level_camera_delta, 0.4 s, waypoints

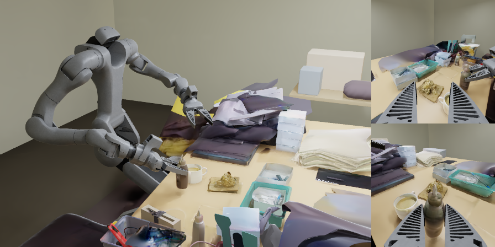R -14 776 1552, 84 47 28, 32 0 -95, 50. L 82 662 1806, 33 33 -89, -94 0 -34, 80. Camera 892, 0 34 94, 100 0 0

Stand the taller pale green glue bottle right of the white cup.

R497502501500499501493 L500501500500500500501
